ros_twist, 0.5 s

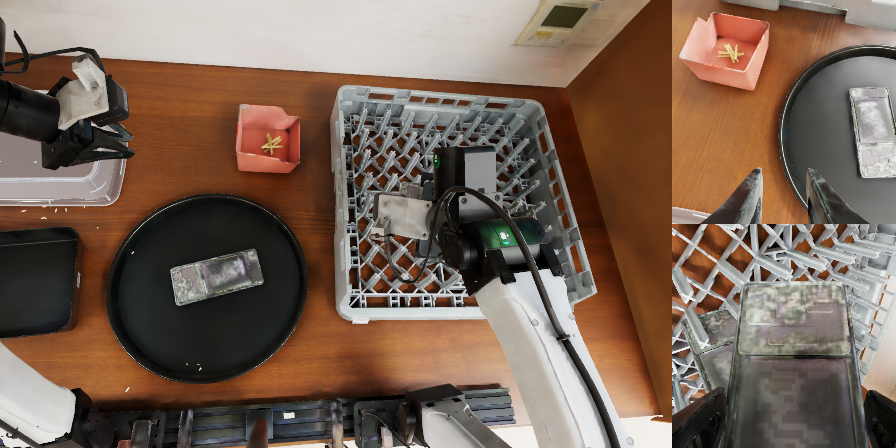R 306 -258 222, 55 -21 -81, 83 1 56, 73. L 385 205 241, 19 -64 -74, -97 -24 -4, 24. Camera 48 -12 760, 39 -15 -91, -3 -99 15

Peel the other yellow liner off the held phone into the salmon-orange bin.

right_twist: {linear: {x: 0.001, y: -0.025, z: -0.034}, angular: {x: -0.20, y: 0.65, z: -0.09}}
right_gripper: {position: 0.054}
left_twist: {linear: {x: 0.000, y: 0.000, z: 0.000}, angular: {x: 0.00, y: 0.00, z: 0.00}}
left_gripper: {position: 0.025}
